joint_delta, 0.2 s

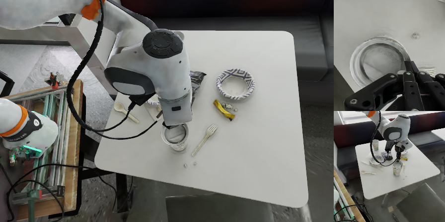R joints 12 22 -22 -120 13 140 28, 572 -99 143, -1 1 -100, 74 67 0, 3. Camera 587 -370 733, -8 47 -88, 97 -14 -17

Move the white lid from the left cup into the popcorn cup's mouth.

R497517504506507511496498
